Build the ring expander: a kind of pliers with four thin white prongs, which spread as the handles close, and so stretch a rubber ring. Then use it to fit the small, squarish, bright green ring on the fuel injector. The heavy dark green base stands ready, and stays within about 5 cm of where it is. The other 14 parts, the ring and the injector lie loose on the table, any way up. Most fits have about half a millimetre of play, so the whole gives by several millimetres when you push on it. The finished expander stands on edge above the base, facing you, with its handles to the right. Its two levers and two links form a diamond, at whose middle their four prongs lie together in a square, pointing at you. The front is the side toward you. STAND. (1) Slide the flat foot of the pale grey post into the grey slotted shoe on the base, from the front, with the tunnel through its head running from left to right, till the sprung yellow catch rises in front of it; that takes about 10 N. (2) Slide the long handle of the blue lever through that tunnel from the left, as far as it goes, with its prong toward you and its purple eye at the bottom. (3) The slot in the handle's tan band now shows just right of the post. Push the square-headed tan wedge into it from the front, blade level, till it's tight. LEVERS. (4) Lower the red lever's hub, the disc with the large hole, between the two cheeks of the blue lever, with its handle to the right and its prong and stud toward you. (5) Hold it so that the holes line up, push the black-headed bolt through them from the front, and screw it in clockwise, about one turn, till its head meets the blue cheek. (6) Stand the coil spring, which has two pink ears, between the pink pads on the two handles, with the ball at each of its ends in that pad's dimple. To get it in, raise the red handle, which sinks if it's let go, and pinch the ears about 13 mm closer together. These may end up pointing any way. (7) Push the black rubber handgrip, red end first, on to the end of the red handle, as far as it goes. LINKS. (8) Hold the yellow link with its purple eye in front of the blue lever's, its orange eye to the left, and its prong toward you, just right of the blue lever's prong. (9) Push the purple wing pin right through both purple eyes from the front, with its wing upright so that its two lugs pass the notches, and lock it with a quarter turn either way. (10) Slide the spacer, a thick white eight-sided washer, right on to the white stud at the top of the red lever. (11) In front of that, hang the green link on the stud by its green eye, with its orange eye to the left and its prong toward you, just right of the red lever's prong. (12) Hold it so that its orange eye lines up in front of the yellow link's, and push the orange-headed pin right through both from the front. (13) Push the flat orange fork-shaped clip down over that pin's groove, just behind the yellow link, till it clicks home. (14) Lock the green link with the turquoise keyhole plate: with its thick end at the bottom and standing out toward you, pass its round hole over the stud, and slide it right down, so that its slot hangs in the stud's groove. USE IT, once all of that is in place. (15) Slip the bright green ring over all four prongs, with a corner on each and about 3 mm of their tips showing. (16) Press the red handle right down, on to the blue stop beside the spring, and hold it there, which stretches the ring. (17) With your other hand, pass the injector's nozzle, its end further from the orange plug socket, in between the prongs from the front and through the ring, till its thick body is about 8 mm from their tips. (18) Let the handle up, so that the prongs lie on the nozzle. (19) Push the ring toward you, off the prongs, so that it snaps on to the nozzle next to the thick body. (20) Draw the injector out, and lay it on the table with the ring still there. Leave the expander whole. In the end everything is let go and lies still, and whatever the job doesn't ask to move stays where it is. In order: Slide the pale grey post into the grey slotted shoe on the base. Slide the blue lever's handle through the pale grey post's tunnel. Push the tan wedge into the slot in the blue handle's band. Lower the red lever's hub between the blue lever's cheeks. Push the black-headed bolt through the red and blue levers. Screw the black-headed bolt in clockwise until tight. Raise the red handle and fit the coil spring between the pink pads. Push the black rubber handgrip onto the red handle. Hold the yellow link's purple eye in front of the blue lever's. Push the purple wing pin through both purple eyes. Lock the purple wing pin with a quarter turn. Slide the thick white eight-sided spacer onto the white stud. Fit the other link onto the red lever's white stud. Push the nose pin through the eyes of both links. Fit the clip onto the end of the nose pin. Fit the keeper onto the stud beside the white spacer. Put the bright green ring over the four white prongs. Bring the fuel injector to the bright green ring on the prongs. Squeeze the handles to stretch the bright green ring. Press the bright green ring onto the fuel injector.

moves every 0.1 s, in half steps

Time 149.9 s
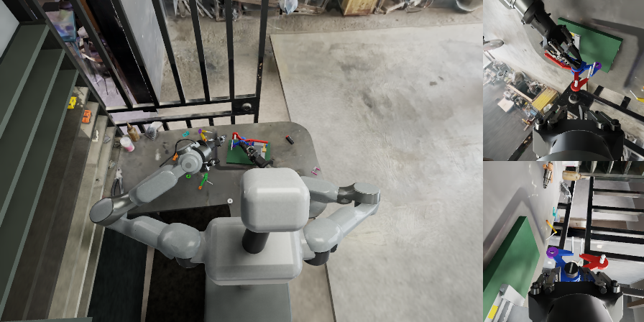C560 R498791440436512576483401502037e629756347 L480754428543552574418557507025e376741328

R502492501499500467500
R500488502500500467500e497472515
R498490500500500467500e494476518
R498488500499500469500
R496490501499498467500
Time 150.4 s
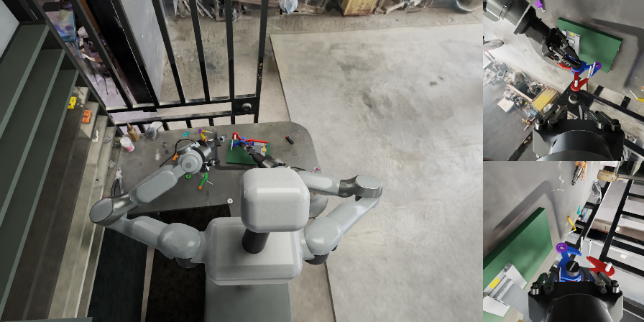C560 R500791440444534576454411505037e628748352 L480754428543552574418557507025e376741328

R496490501500498467500
R494490501500498467500
R494490499499498467500e473478533
R492490500499498467500e469482534
R492490500499498469500
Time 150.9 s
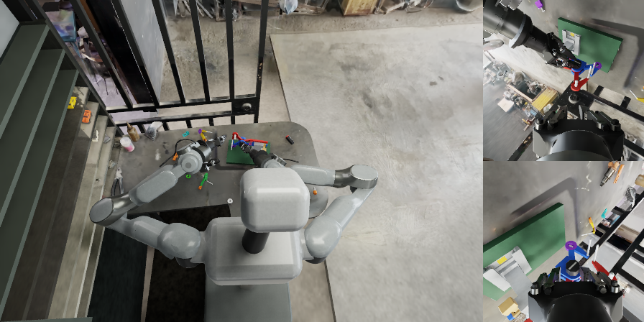C560 R501792440459553574427432508038e620739362 L480754428543552574418557507025e376741328

R492492500499498467500
R493490504500498467500
R493492504500498467500
R493492504499498467500
R493492504498498466500e443466538
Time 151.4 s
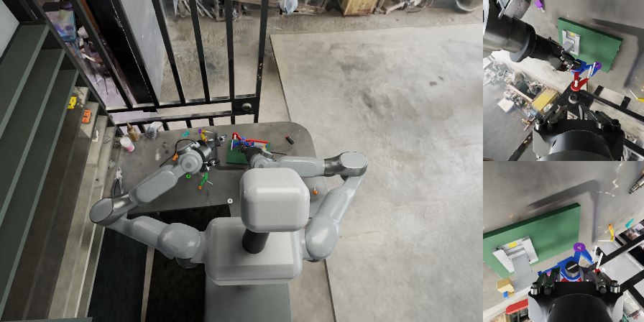C560 R501791440477565572410458509038e609729372 L480754428543552574418557507025e376741328

R493492506500498465500e439462537
R491494504500498467500
R493494504499498467500
R492494502498498474500
R493494504499498480500e446434515
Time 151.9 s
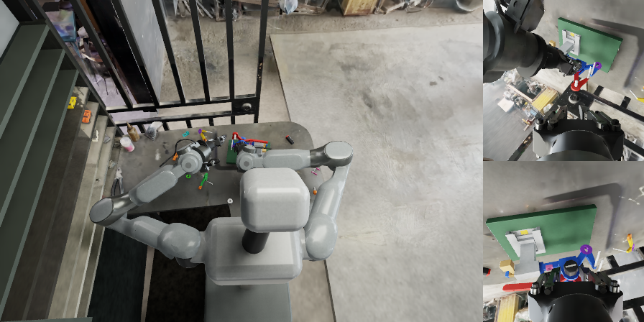C560 R501791439495571570402484508038e594721379 L480754428543552574418557507025e376741328

R495498503501500487500e459432508
R498488509504500491500
R499494504
Re496486499
R503500503500500500462e498488499
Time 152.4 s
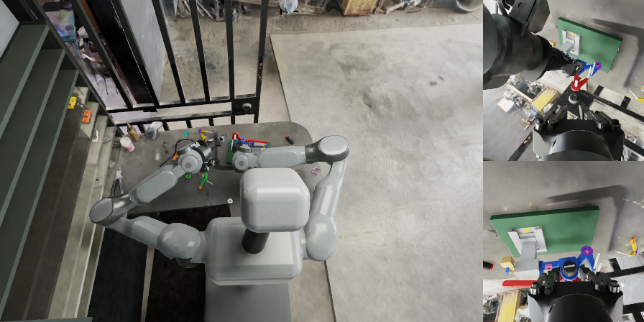C560 R500791440498571571401490508032e590712380 L480754428543552574418557507025e376741328

R501498504500500500462
R500500502500500500474
R500500502500500500474
R500500502500500500474
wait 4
R500500502502500516490
R500500502503500532490
R502500501503500540490
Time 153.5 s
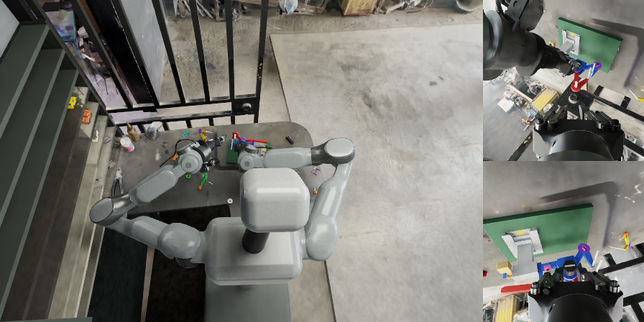C560 R500791440488569572403475508027e597715377 L480754428543552574418557507025e376741328

R502500501503500540490e579542467
R502500501503500540490e576548464
R502500501503500540490
R502500501503500540490
R502500501503500540490
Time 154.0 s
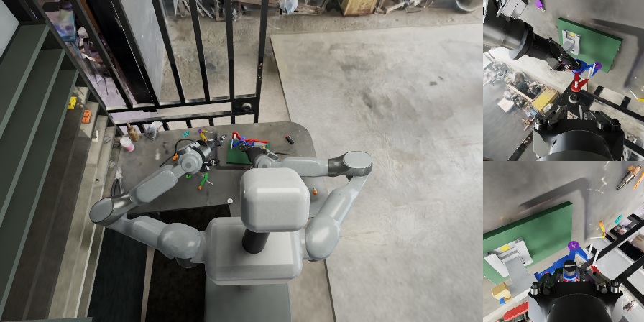C560 R500790440467560573416446507027e613726369 L480754428543552574418557507025e376741328

R502502501503502540490
R502502501503502540490e550576449
R502502500503500540490e545576448
R502502500503500540490
R500502500503500538490
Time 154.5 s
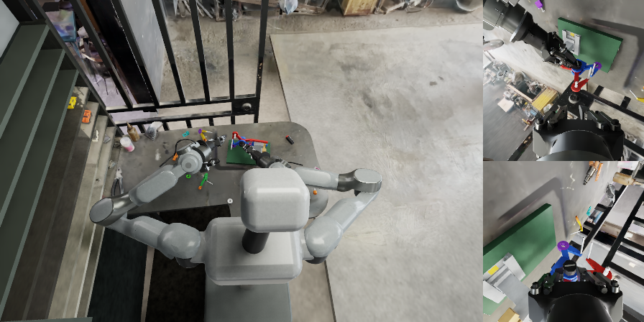C560 R500790441447540575444417504026e626743356 L480754428543552574418557507025e376741328

R500500500503500538490
R500500500503500538490e517560457
R498500500503500538490e511562460
R498500500503500540490
R498500500503500540490
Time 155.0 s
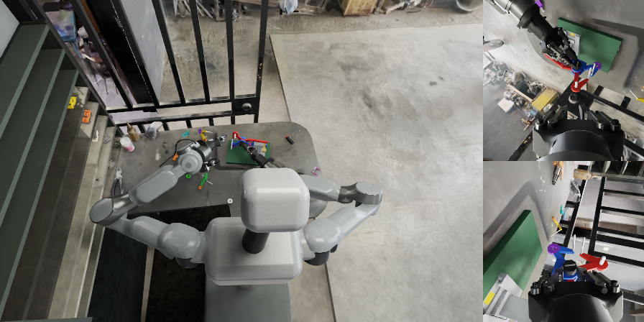C560 R500790441437516576476403501026e629756347 L480754428543552574418557507025e376741328

R498500500503500538490
R498498500503500538490
R496498501503500538490
R496498501503500540490
R496498501502500524490
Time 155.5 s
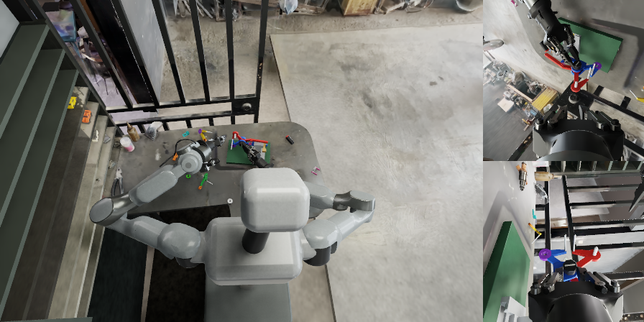C560 R500789441435493576509400498026e627766343 L480754428543552574418557507025e376741328

R496498501499502506490
R496496501
R496496501
R496496501
R496496501
R496496501
R496496501
R498498500
R500500500
R500500500500500500514
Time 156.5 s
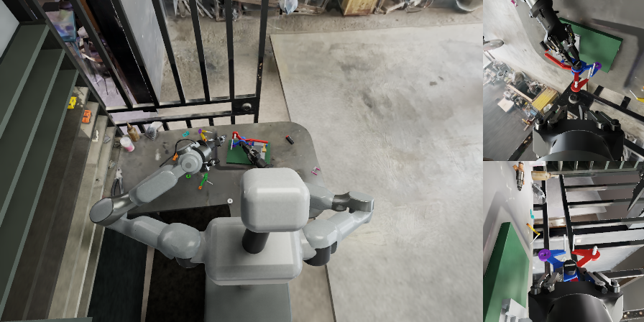C560 R500790441436492576511401498027e626768342 L480754428543552574418557507025e376741328

R498500500500500500513
R498500500500500500511
hold
hold
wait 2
R498500499499500488500
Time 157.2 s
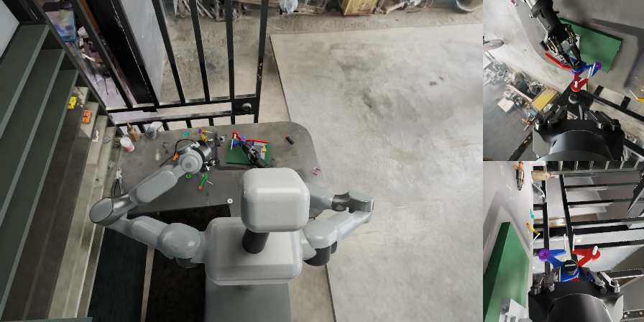C560 R499790441436493576509400499038e626767343 L480754428543552574418557507025e376741328

R498500499496500476500
R498490499497500468500
R500488500498500464500
R500488500500500463500
R500488500500500463500
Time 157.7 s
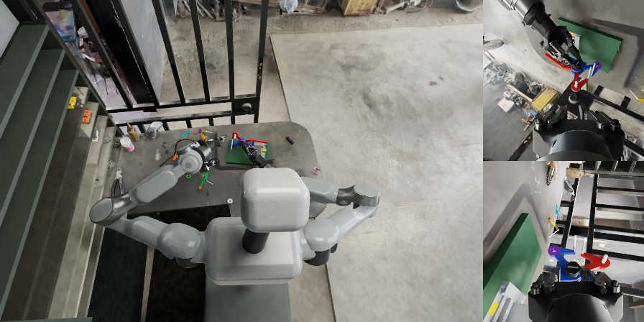C560 R499791441438517577477403503038e628758347 L480754428543552574418557507025e376741328

R500488498498498464500
R500488500497498462500
R500488502499500461500e490472527
R498490500500500463500e483478531
R496492499498498464500
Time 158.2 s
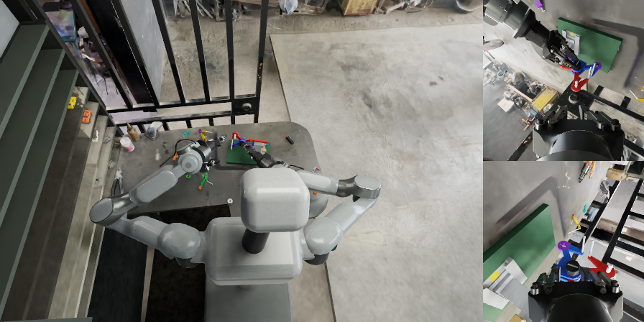C560 R500791441449540576444417506038e626749354 L480754428543552574418557507025e376741328

R494492499497498462500
R493492497497498462500
R493492497497498462500
R492492500499498461500e454472548
R492492502499498461500e447474547
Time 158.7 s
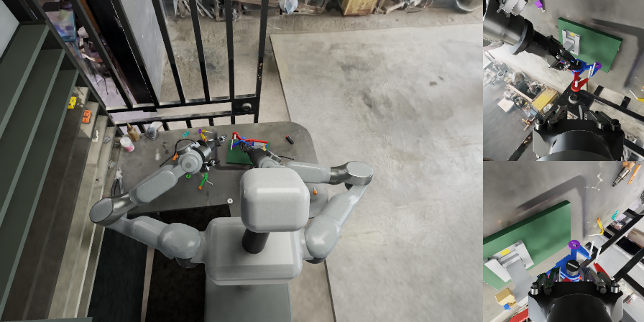C560 R501791441467558574419443509038e616739366 L480754428543552574418557507025e376741328

R490494500498498464500
R492494502497498462500
R492494502497498462500
R490492500497498462500
R490492500498498466500e426428536
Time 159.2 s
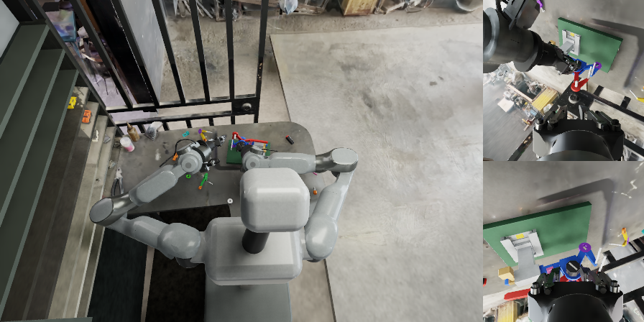C560 R501792440489569571404474510038e600729376 L480754428543552574418557507025e376741328

R490494500499496467500e427420529
R495490505500498475500
R495492505500498484500
R498498500500500492500e476464504
Re488470501
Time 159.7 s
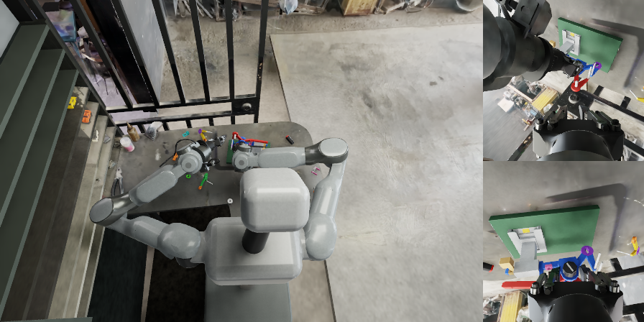C560 R500791440499571570401489509038e590718380 L480754428543552574418557507025e376741328

R501496504501500498461
R500500502500500500461
R500500502500500500473
R500500500500500500474
R500500500500500500473
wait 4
R500500502501500512490
R501500504501500522490
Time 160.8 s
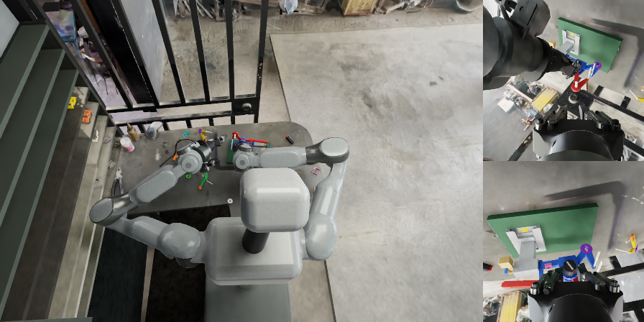C560 R500791441496570571402485509027e592717380 L480754428543552574418557507025e376741328

R500500502502500526490e549502480
R502500501504500526490e549502480
R502500501504498526490
R502502501502500526490
R502500501502500526490
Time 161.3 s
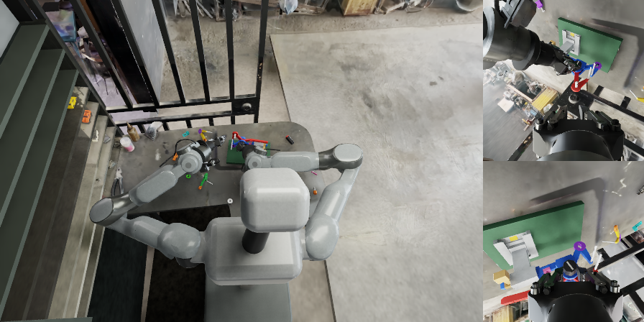C560 R500791441480566572408462509027e604721374 L480754428543552574418557507025e376741328

R502500501504500526490
R502502501504500528490
R502502501502500528490
R502502501502500526490e542556468
R500502502502502526490e540558468
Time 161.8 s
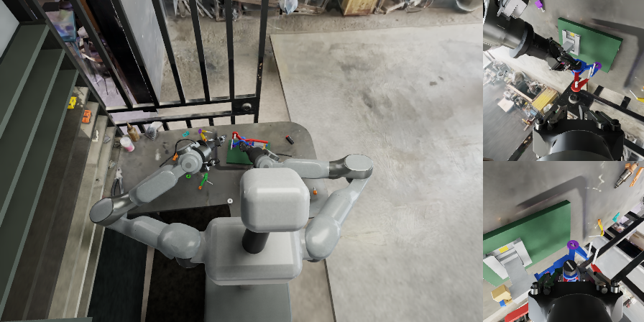C560 R500790441465557574420441507027e616731367 L480754428543552574418557507025e376741328

R500502502502502526490
R500502502502500526490
R500502502502500526490
R500502502502500526490e528552463
R500502502502500526490e526554461
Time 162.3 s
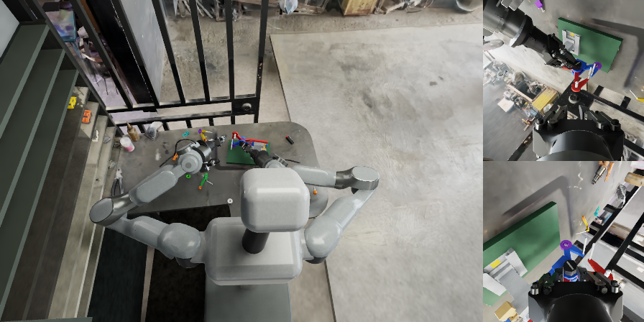C560 R500790441452546575436424506027e623741359 L480754428543552574418557507025e376741328

R500500500500500500490
R500500500500500500490
R496496501
R502500500
R501498498
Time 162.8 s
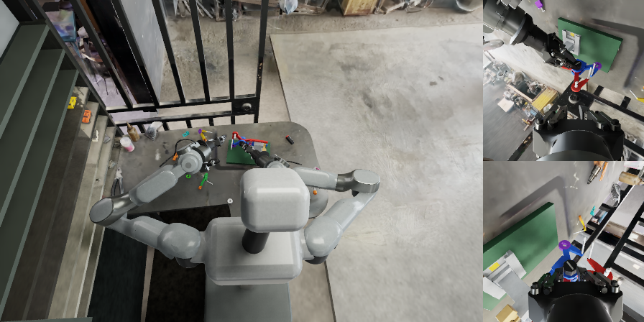C560 R500790441451544575438422505027e624744357 L480754428543552574418557507025e376741328

hold
hold
R500498500500500500514
R500498500500500500513
R500498498500500500511
hold
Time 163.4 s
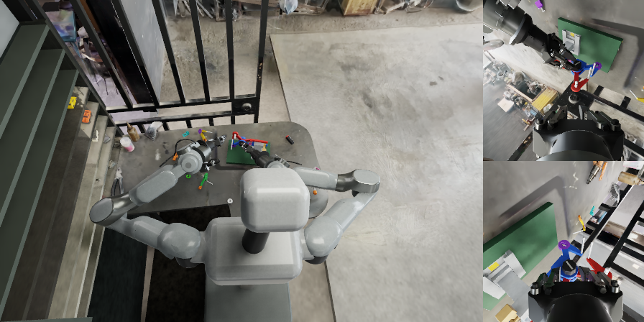C560 R500790441451544575438422505038e625744357 L480754428543552574418557507025e376741329

hold
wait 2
R505496495 L505510505
R507492488 L510520508500500502500
R511490485 L516528508
R511488487 L515528511499502502500
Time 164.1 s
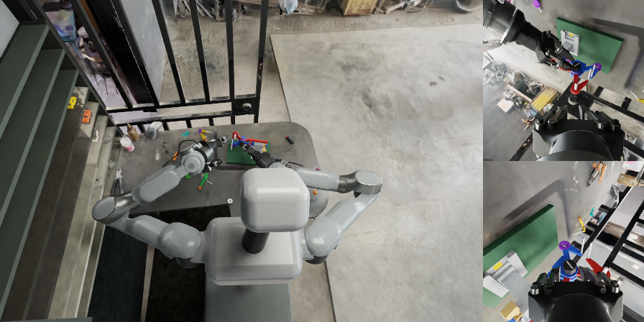C560 R501789438451545575438422506039e626744356 L482758429542552574418556507025e377743331

R511488487e512512483 L515528511
R510490489e510516483 L512524509
R506494488 L514524507499500502500
R507492488 L514524509
R506488488 L515528511500502502500
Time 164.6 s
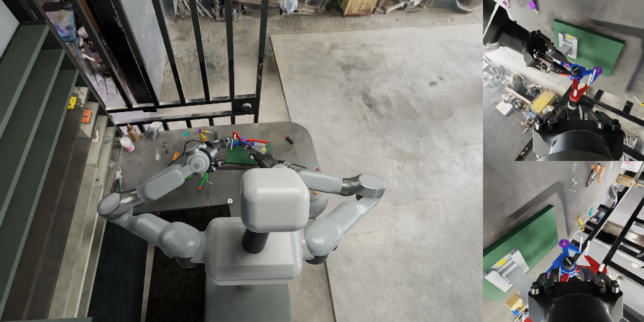C560 R503786436451544575438422506039e628745352 L485763432541553574417555508025e380745334

R507488488 L513530511
R507488488e509508486 L514530509499500502500
R507488488e509512486 L516526508
R506490488 L515526511499502502500
R504494491 L510524508
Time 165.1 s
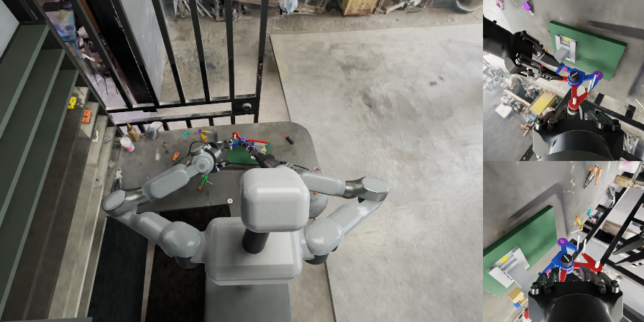C560 R505784433451544575438422506039e630746350 L488769434541553574416553508025e382748337

R504490493 L510522508
R504484493 L514524509500500502500
R504478493 L515528511
R504478493e506504490 L514530509499502502500
R504480493e506508490 L515528511
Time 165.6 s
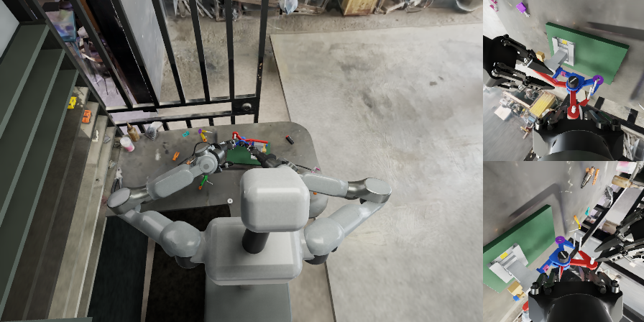C560 R506780431451544575438422506039e632745348 L492775437541554574415551509025e384750340

R503484493 L514524509
R506488488 L507514504
R508488484 L502506501
R509488486
R509488488
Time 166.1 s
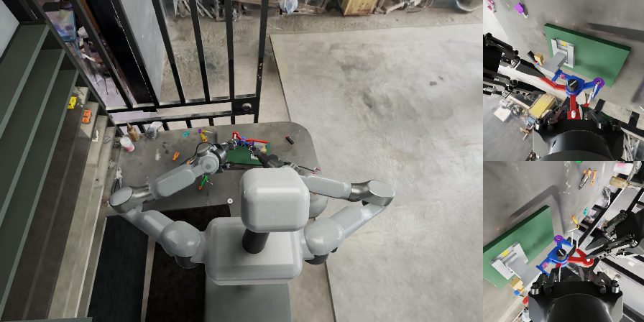C560 R508777428451544575438422506039e634745345 L493777438541554573415551509025e386751342

R507490488
R506492488
R506492490e506508488
R506492490e506510488
R504496491
